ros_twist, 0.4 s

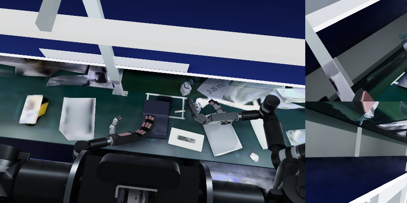R 506 -288 184, 33 59 -73, 9 75 65, 100, tips -33 88 164, 25 193 213, 21 220 190, 21 238 159. L 389 143 112, 73 7 -68, -38 87 -32, 118, tips -31 -93 163, 56 -218 211, 50 -244 186, 47 -260 152. Camera 22 -24 1405, 34 2 -94, 11 -99 2

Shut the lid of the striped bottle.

right_twist: {linear: {x: -0.011, y: 0.045, z: -0.111}, angular: {x: 0.02, y: 0.00, z: 0.01}}
right_gripper: {position: 0.094}
right_thumb: {thumb_x: 0.000, thumb_y: 0.000, thumb_z: 0.000}
right_index: {index_x: -0.027, index_y: -0.014, index_z: -0.012}
right_middle: {middle_x: -0.029, middle_y: -0.016, middle_z: -0.012}
right_ring: {ring_x: -0.026, ring_y: -0.016, ring_z: -0.011}
left_twist: {linear: {x: 0.000, y: 0.000, z: 0.000}, angular: {x: 0.00, y: 0.00, z: 0.00}}
left_gripper: {position: 0.117}
left_thumb: {thumb_x: 0.000, thumb_y: 0.000, thumb_z: 0.000}
left_index: {index_x: 0.000, index_y: 0.000, index_z: 0.000}
left_middle: {middle_x: 0.000, middle_y: 0.000, middle_z: 0.000}
left_ring: {ring_x: 0.000, ring_y: 0.000, ring_z: 0.000}
